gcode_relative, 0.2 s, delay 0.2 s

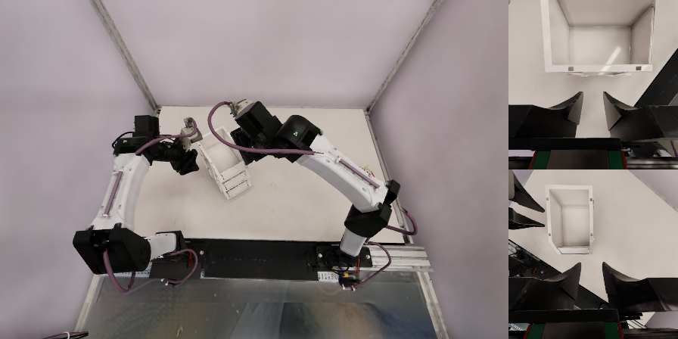R 256 41 301, 58 39 -72, 58 -81 2, 44. L 274 244 199, 40 -59 -70, -82 -57 1, 44. Camera -122 17 842, 50 2 -87, 2 -100 -1

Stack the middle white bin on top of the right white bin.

T1 G91 G1 X-0.3 Y0.2 Z0.3 A0.0 B0.0 C0.0 S44.2
T2 G91 G1 X0.0 Y0.0 Z0.0 A0.0 B0.0 C0.0 S43.6
